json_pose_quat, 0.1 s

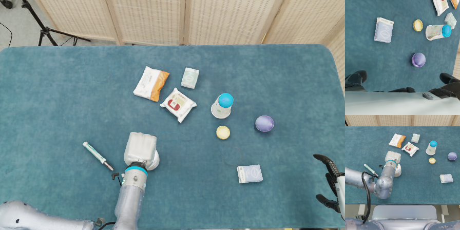R 310 -382 215, 46 40 -79, 79 23 57, 102, tips -19 75 129, -32 165 125, -32 79 85, -47 75 74, -63 69 70. L 393 62 85, 0 0 -100, 95 -32 0, 38, tips 1 94 115, 20 129 139, 27 74 102, 42 71 88, 56 65 74. Camera 219 -23 846, 37 1 -93, 1 -100 0
{"right": {"position": [0.310, -0.382, 0.215], "rotation": [0.079, 0.535, 0.782, 0.312], "gripper": 0.102, "thumb": [-0.019, 0.075, 0.129], "index": [-0.032, 0.165, 0.125], "middle": [-0.032, 0.079, 0.085], "ring": [-0.047, 0.075, 0.074], "little": [-0.063, 0.069, 0.070]}, "left": {"position": [0.393, 0.062, 0.085], "rotation": [0.000, -0.811, -0.585, -0.002], "gripper": 0.038, "thumb": [0.001, 0.094, 0.115], "index": [0.020, 0.129, 0.139], "middle": [0.027, 0.074, 0.102], "ring": [0.042, 0.071, 0.088], "little": [0.056, 0.065, 0.074]}}

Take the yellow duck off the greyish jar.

{"left": {"position": [0.394, 0.061, 0.086], "rotation": [0.000, -0.811, -0.584, -0.001], "gripper": 0.000, "thumb": [0.000, 0.097, 0.111], "index": [0.019, 0.124, 0.138]}}
